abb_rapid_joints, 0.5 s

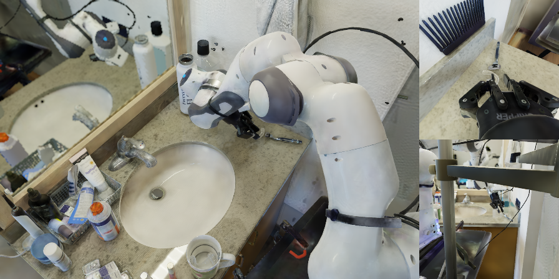R joints -25 52 9 -87 -47 104 -35, 506 -315 30, -54 -46 -70, -67 74 3, 32. Camera 56 347 942, 46 -44 -77, -69 -72 0
MoveAbsJ [-24.8,52.3,8.7,-87.4,-46.6,104.3,-35.2], vmax, fine, tool0;
g_MoveTo 31.8;

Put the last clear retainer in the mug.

MoveAbsJ [-24.8,54.4,8.2,-86.7,-46.8,106.3,-33.0], vmax, fine, tool0;
g_MoveTo 31.4;
